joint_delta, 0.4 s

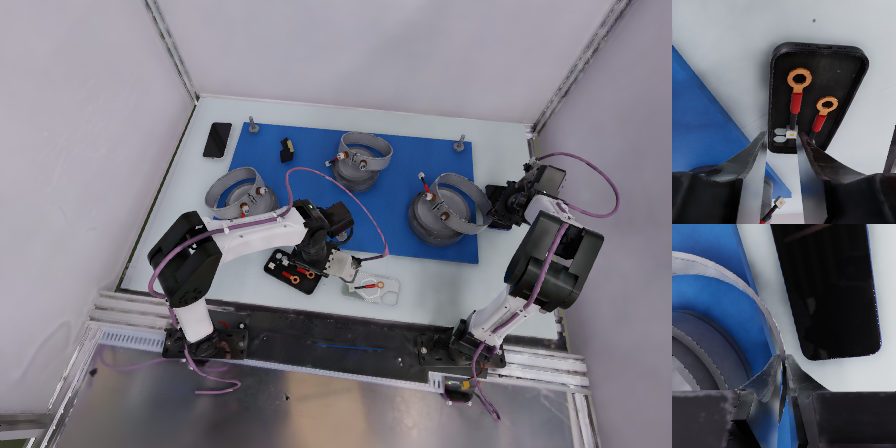R joints -28 99 57 -17 -18 5, 362 -428 56, 58 4 -81, -35 -89 -30, 5. L joints -54 105 71 -56 0 58, 207 77 59, 1 -2 -100, -93 37 -2, 24. Camera -149 -25 937, 47 3 -88, 3 -100 -1

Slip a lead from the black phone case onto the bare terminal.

R500500500500500500495 L480496461521494508499
